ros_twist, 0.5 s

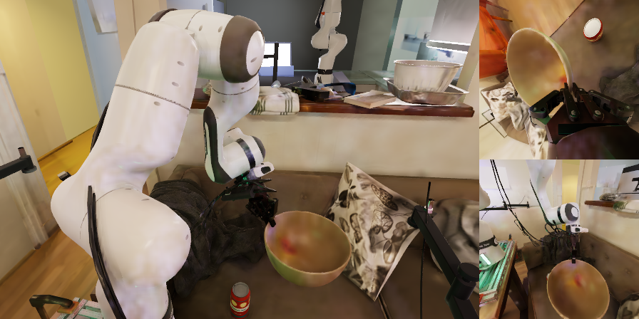R 479 -188 453, -15 -46 -87, 36 80 -48, 16. Camera -282 -255 1072, 87 20 -44, 23 -97 0

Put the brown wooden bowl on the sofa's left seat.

twist: {linear: {x: -0.034, y: -0.026, z: -0.231}, angular: {x: 0.00, y: 0.01, z: -0.07}}
gripper: {position: 0.000}
